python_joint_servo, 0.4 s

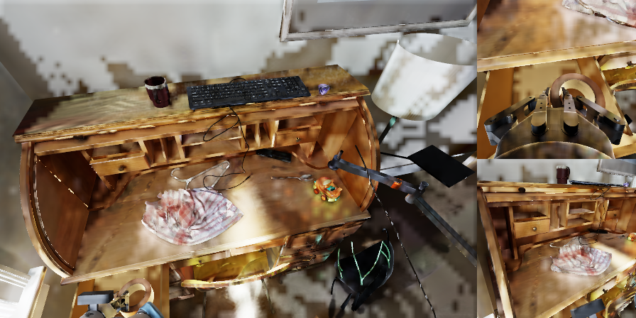R joints -142 -51 124 -189 -116 41, 433 368 139, 58 -10 -81, -17 -99 0, 24. Camera 177 -14 1054, 66 -14 -74, -22 -98 -1
arm.servo_j([-2.482, -0.885, 2.168, -3.306, -2.023, 0.722])
arm.gripper.move(0.024)

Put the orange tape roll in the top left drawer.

arm.servo_j([-2.489, -0.815, 2.140, -3.354, -2.019, 0.716])
arm.gripper.move(0.000)
